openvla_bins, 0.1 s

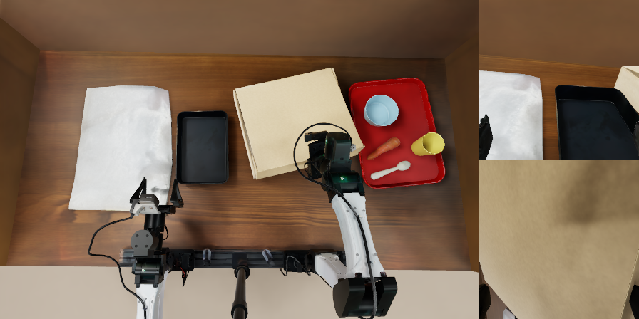R 222 -34 910, -14 -38 91, 18 90 40, 94. L -241 72 874, 5 -96 26, 99 2 -12, 95. Camera 1056, 0 -18 -98

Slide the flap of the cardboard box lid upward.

127 124 123 126 129 128 255 128 128 128 128 128 128 255
